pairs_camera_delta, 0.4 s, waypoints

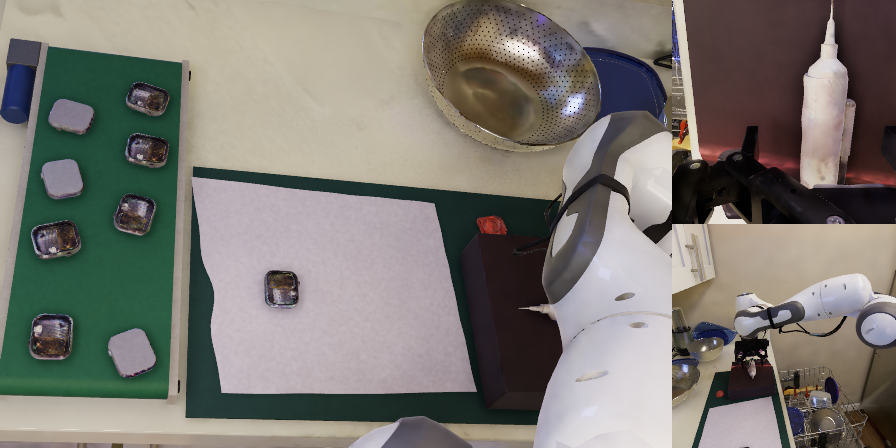R 297 97 966, -24 53 82, -9 -85 52, 87. Camera 859, 25 -51 -82

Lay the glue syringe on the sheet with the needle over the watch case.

position x=-3 y=-6 z=-4 rotation rx=+1.2 ry=-0.7 rz=+0.6 grip=+1
